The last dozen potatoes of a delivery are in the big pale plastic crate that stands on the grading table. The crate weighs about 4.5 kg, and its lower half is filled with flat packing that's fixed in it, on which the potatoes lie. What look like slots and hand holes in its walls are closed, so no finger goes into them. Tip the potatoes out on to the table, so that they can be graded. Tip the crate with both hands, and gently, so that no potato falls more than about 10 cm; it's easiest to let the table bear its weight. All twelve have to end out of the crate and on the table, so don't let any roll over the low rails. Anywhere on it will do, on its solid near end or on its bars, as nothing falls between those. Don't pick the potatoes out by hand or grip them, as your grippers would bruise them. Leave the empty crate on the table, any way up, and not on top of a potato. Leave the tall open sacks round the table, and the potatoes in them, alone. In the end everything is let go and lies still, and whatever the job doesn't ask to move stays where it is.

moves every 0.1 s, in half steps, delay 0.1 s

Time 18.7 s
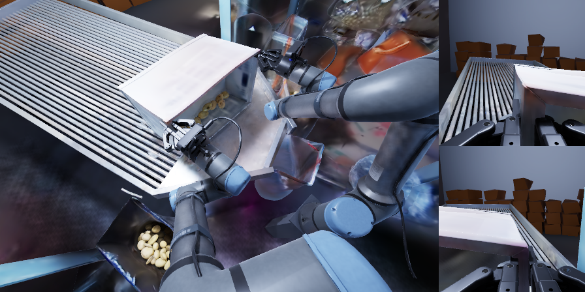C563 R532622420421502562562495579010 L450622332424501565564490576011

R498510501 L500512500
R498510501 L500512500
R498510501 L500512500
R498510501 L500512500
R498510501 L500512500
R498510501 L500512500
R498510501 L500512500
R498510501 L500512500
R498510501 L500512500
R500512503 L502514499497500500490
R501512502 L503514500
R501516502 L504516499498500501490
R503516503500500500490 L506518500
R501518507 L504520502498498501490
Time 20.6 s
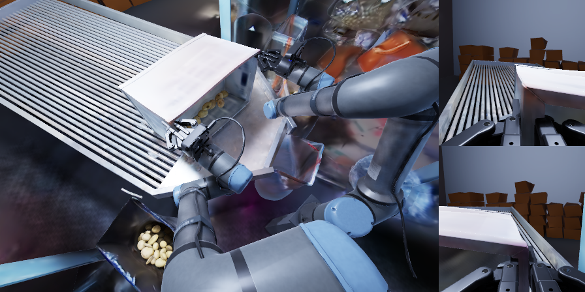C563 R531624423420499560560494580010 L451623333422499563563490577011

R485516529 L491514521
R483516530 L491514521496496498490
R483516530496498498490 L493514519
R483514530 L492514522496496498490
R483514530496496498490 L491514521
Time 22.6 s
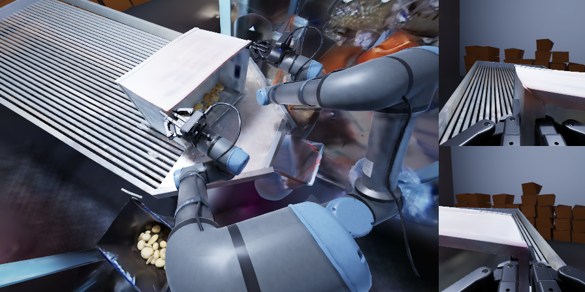C563 R524623436417499556556494583010 L447623343419499559559490580011

R503502503 L496504495
R503502503 L496504495
R503502503 L496504495
R503502503 L496504495
R503502503 L496504495
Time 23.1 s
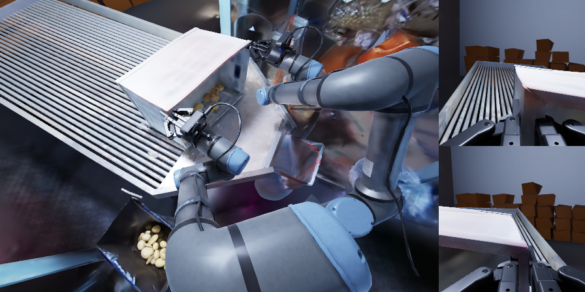C563 R524623437417499556556494583010 L447623343419499559559490580011

R501504504 L496504495
R501504504 L497504497497496500490
R502506506496502498490 L497506497
R502506509 L499506498496496498490
R501508510495500497490 L498508501
R499510514495500497490 L497510503495498497490
R499512517495500497490 L495510507495498497490
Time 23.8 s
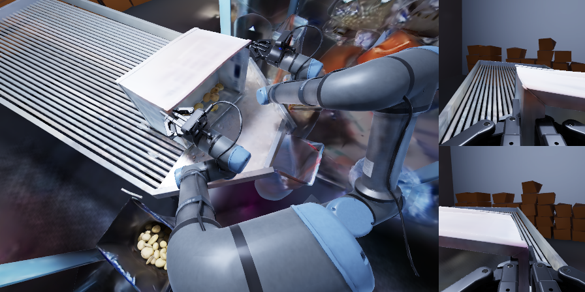C563 R523623437417500556556495583010 L448622343419499558558490581011

R495514519 L495512510493498498490
R494514524 L492512512494496500490
R492514525496500498490 L490512513
R491514526 L490514513
R489516525 L489514512
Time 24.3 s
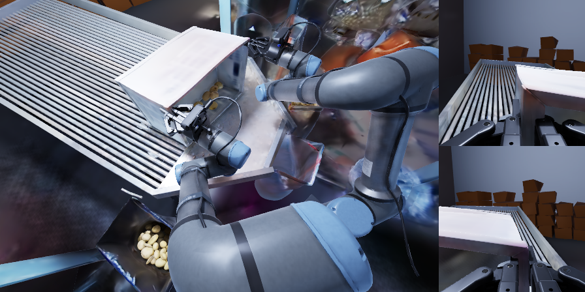C563 R522623441416501555555495583010 L447622346418500557557490582011

R491516526496498498490 L489514512
R491516526 L489514515496496498490
R500500500500500500490 L500500500500500500490
R500500500 L500500500500500500490
R512500474 L499502483
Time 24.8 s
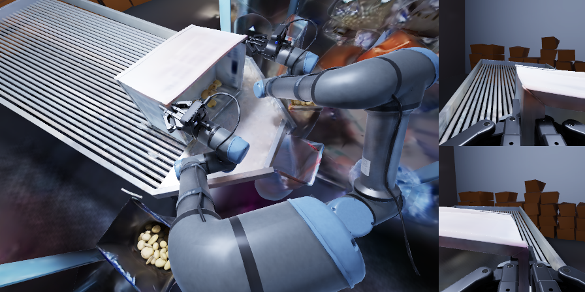C563 R520622444416500554554495584010 L446622348417500556556490582011

R511502483 L500504482
R502502493 L504506483
L502504490
L499504496
L499504496
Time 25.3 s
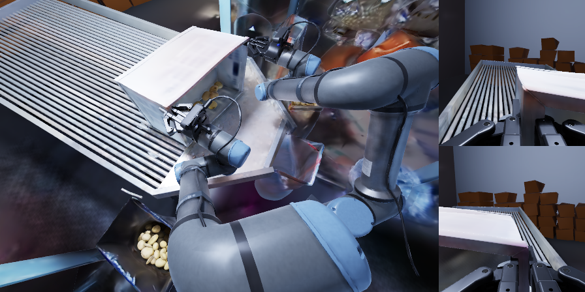C563 R521622441416500554554495584010 L447621346417500556556490582011

L497504497
R503502503 L499502498
R504502505 L500498500
R505502509496500501490 L503492503496500501490
R507502512 L505486506494500502490
R509504514494502502490 L505484509493500504490
R509508511494502502490 L502484512494500502490
R505508506494504502490 L495486510494502502490
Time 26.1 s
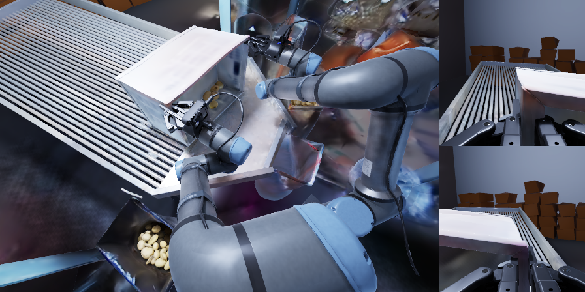C563 R522621442416500554554497584010 L447619347417500556556493582011

R503510503494504502490 L489490509497504503490
R497510497496506501490 L480494507497506503490
R494510492494506500490 L471498506498508501490
R491510489496508498490 L464502504497508500490
R490510488496508498490 L463504505497508500490
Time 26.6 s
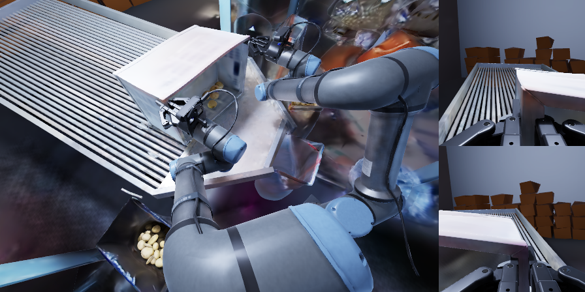C563 R522621441418499557557499582010 L444617349420500560560495580011

R490510488499510498490 L463502505497508500490
R490510488497508500490 L461502507498508501490
R490510488497508500490 L461502507500508500490
R487510488496508498490 L461502507500508500490
R487510488497510497490 L458504506499508498490
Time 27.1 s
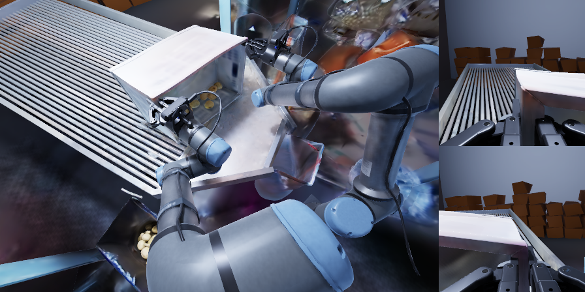C563 R520621438422499562562499578010 L436617351424500565565495576011

R487510488497510497490 L460504508497506500490
R490510488497510500490 L462502508499506498490
R490512488496508498490 L461500509500508500490
R488510489496508498490 L461502509500508500490
R488510489497508497490 L462502508500508500490
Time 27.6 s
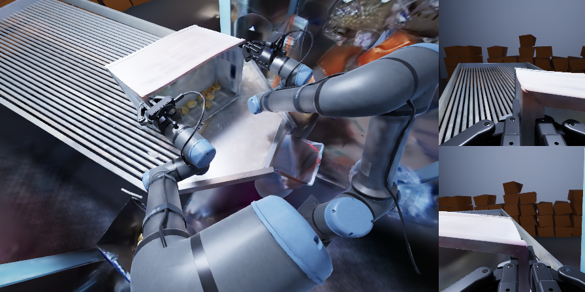C563 R517621435426499567567499574010 L428617353428500570570495571011

R491510492499508498490 L470502507
R491512492499506498490 L471504506500504500490
R492512494 L476508502
R491512492497504497490 L477514498499502498490
R491512492499502496490 L482520491500502497490
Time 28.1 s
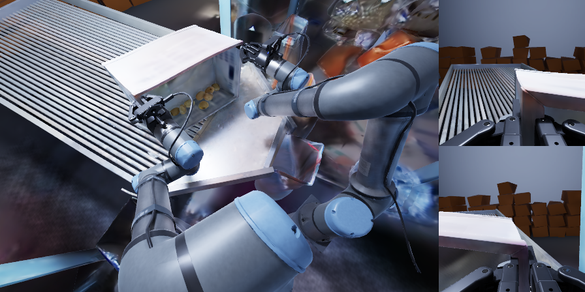C563 R515621433429499570570499571010 L422617355431500573573495569011

R489510491500502494490 L483526489502500496490
R491510492500500494490 L486524486503500495490
R490512495500502494490 L485524489
R493514498 L491518492
R496512498 L492516494
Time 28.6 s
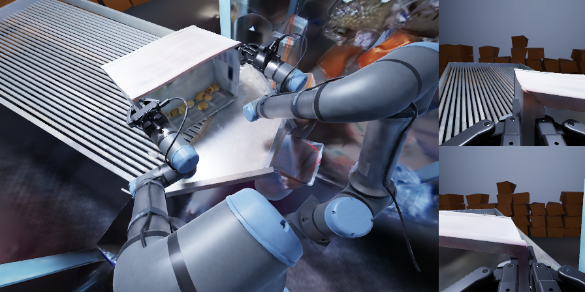C563 R513621431429499571571496571010 L420620354432499574573492567011

R500510500 L495516497
R498510501 L495514497
R498510501 L493514498
R498510501 L493514498
R498510501 L493514498
R498510501 L495514497
R498510501 L495514497
R498510501 L493514498
R498510501 L493514498
R498510501 L493514498
R498510501 L495514497
R497508500 L493514495
R497506497 L492516494
R495500494499500496490 L491516489499498496490
R494496490 L490518485
R492492491500498494490 L490518482500498494490
R495490491502498496490 L491520484500498494490
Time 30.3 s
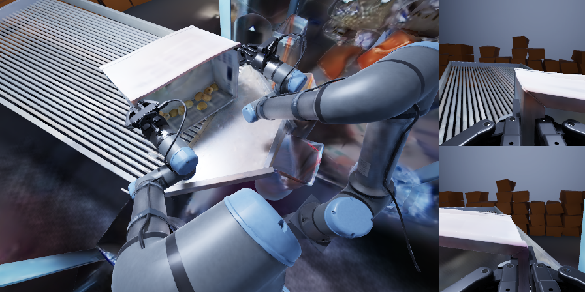C563 R512621429430500571571495570010 L419620352432499573573490568011

R496492498502498496490 L497520487500496494490
R498494504502498496490 L499520490498494494490
R499500514500496497490 L508520494496494495490
R498502520500494497490 L510520497495494497490
R499506527500494500490 L514520501496492498490
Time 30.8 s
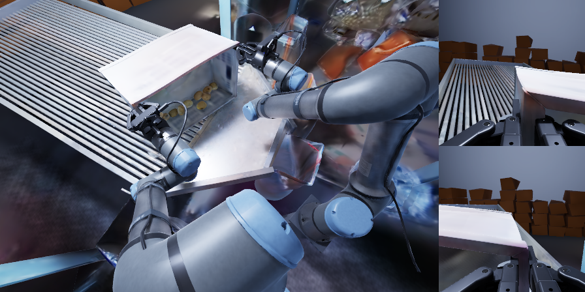C563 R511620430428502569569492572010 L420621350430500571571487569011

R497506531499494498490 L515520503496490498490
R497508534499492498490 L514520504496492498490
R496506532499492498490 L512520505496492498490
R494506534500492500490 L511518507496492498490
R493504535500494500490 L509518508496490498490
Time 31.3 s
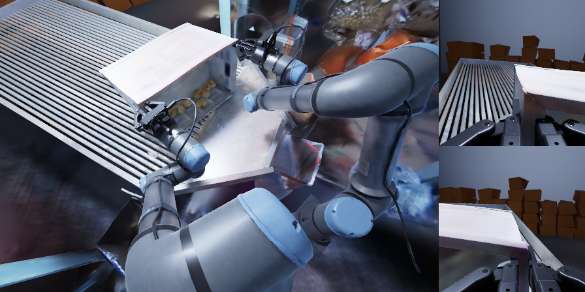C563 R510621436424502565564492576010 L423622351427500568567488573011

R491502536500494500490 L509518508496492498490
R491502536499494498490 L508518509496492498490
R491502536499494498490 L509518511496492498490
R491502536500494500490 L507516512496490498490
R491502536500494500490 L507518512497490497490
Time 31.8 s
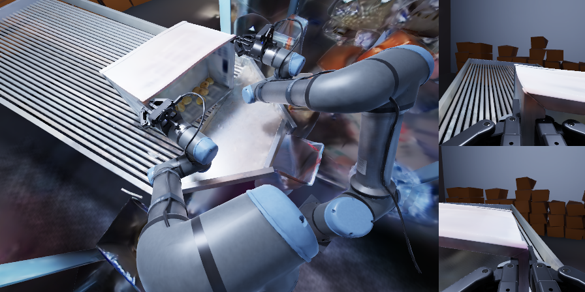C563 R507621444420502560559492580010 L427622354422500563562488577011

R488500536500492500490 L506518510497492497490
R488500536500492500490 L508518509496492498490
R488500536500494500490 L508518509494492500490
R488502536500494500490 L507518512496490498490
R488502536499494498490 L506518510496492498490
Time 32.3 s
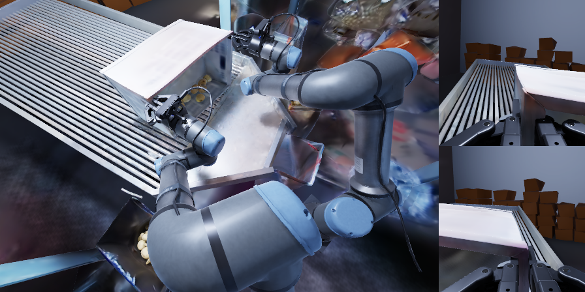C563 R504621451416502554554492584010 L429622356418500558557487581011

R488502536500492500490 L507518512496492498490
R487502534499494498490 L507518512496492498490
R488502536500494500490 L507518512496490498490
R487502534499494498490 L506518510496492498490
R487502534500494500490 L506518510494492500490
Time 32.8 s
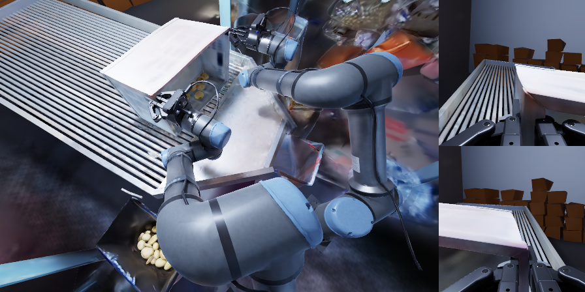C563 R500621458413502549549492587010 L431622359415500553552487584011

R486502533500494500490 L505518512496492498490
R490502529 L503518510496492498490
R491500523500496500490 L502518509496494498490
R497506521 L502518509494496500490
R500510521497498500490 L503518510493496501490
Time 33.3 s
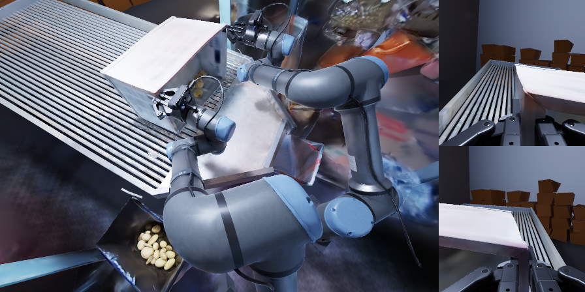C563 R497621464411502545545492589010 L433622362413500548548487587011

R508520519496500501490 L506518510493498501490
R511524517494500502490 L507518512491498502490
R516524513 L509520508490500501490
R516522510496502501490 L510520505490500501490
R515522506 L510520499494500500490
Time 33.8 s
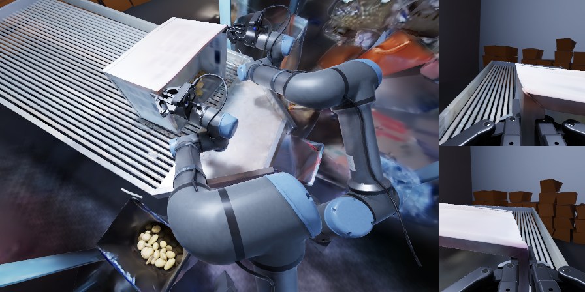C563 R498624467410501544544494590010 L435623364412500547547490588011

R515520503 L509518498
R514518501 L509516495
R514518501 L509516495
R511514501 L506516495
R510512502 L505512496
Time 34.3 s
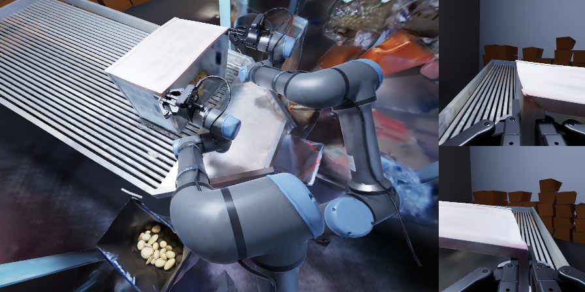C563 R501626466410501544544494590010 L437625363412501547547491588011

R508512504 L502512499
R505510503 L500510500
R505512503 L500510500
R504512505 L500510500
R504512505 L500510500
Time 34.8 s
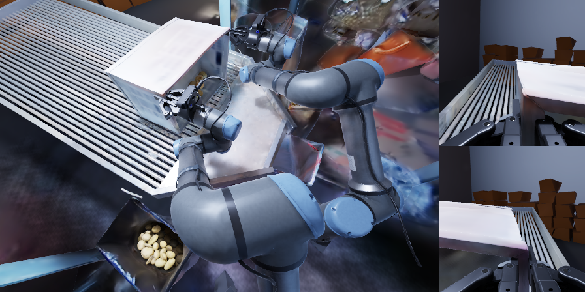C563 R501626466410501544544494590010 L438625363412501547547491588011

R505512506 L500508500
R505512506 L500508500
R505512506 L500508500
R505512506 L500506500
R504512507 L500506500
R504512507 L500506500
R505512506 L498506501
R505512506 L498506501
R505512506 L498506501
R505512506 L500506500
R505512506496502498532 L500506500497500500532
R507512505496502498532 L500506500497500500532
R516512500496502498532 L509506495497500500532
R515506490497498500519 L519504492499502498520
R527502482499498498506 L533502483500502500507
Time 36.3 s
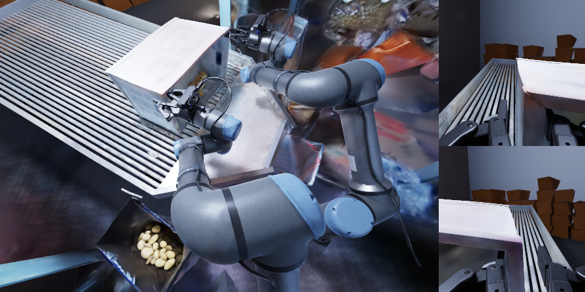C563 R503627466411502545545495589039 L438626362412502547547492588038

R534500482 L539498481
R540502476 L542498478
R542502478 L544498478
R535502473 L543504480
R530500470498500501500 L540508482502500496500
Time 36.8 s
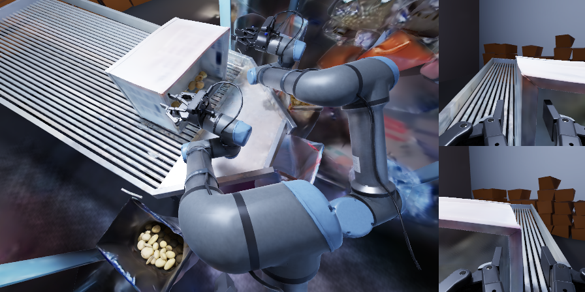C563 R512627462411502545545495589042 L447626358412502548547492588042

R509498461491498505500 L527518488508504488500
R497498456485496507500 L520526493514508480500
R476498447476492509500 L510538502525514468460
R464498442472492510500 L502544506533514459460
R453498432463490515500 L496554508540514445461
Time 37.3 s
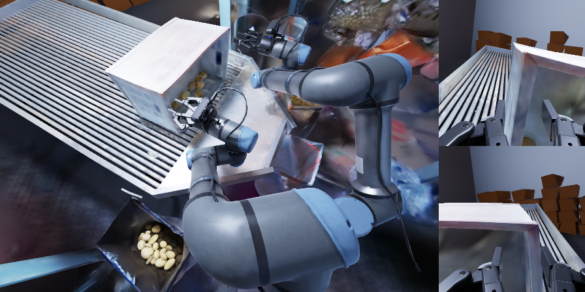C563 R512626453409502542542506590042 L452631356416509553550475583032

R448496426459488516500 L499560508542514438476
R443496417453486519500 L498568510545514426491
R439494412452486517500 L499570511545512420500
R436494405446484517500 L498576510543506409500
R435494401443484516500 L501578510541502406500
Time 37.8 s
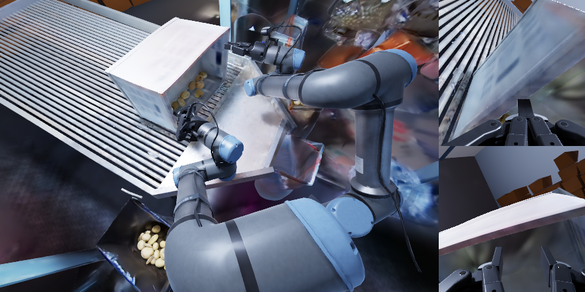C563 R501625435406502533531541586042 L452646358433530567529426561000

R432494398439482517500 L499582511537498398500
R431494396438484516500 L499582511533494396500
R431494396438484513500 L499584511525488396500
R430494395439484512500 L501584510517486396500
R432494398441484511500 L501584510510482400500
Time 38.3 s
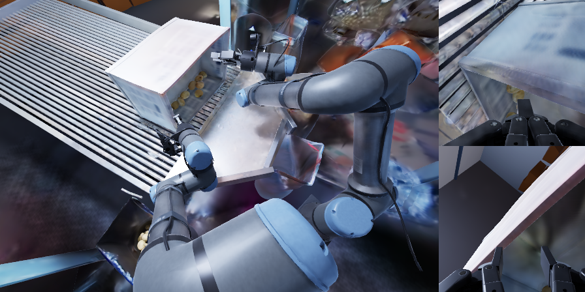C563 R486623412402502520513579559042 L451664361464554576459417538000

R433494399441484508500 L499582508506482401500
R437494404444484505500 L499578508498480410500
R437494407447486505500 L498576510494480416500
R442496413453488503500 L499570508490480430500
R446496417457488502500 L499566508490482435500
